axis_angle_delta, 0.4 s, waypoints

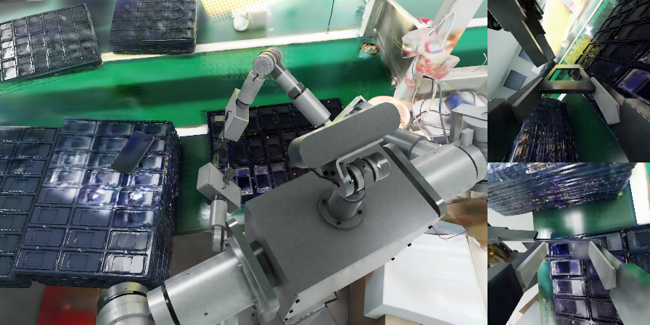R 495 10 201, -3 48 -87, 87 -42 -27, 47. L 437 40 171, 86 -44 -26, -46 -46 -76, 51. Camera -147 253 1211, 46 -23 -86, -45 -89 0

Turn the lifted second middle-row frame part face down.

right position: 0.3 -0.1 -0.2; gripper: 6.0
left position: 0.1 0.5 -0.1; rotation: -0.86 0.42 0.29 32.0; gripper: 4.0
